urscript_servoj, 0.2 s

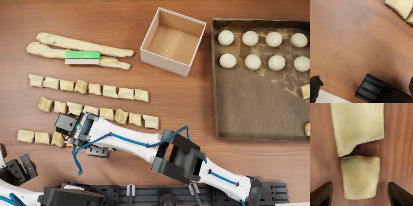R joints 70 143 123 -71 1 -12, 171 197 30, 0 -2 -100, 99 -16 0, 61. L joints 77 66 49 -66 8 46, 67 433 128, 17 8 -98, 50 -87 1, 94. Camera 38 27 919, 29 0 -96, -2 -100 -1
servoj([1.2182, 2.4900, 2.1441, -1.2344, 0.0136, -0.2041]) # right
rq_move(90) # right
servoj([1.3397, 1.1501, 0.8569, -1.1474, 0.1378, 0.8089]) # left
rq_move(0) # left

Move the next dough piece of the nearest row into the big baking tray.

servoj([1.2218, 2.4927, 2.0734, -1.1696, 0.0148, -0.2010]) # right
rq_move(102) # right
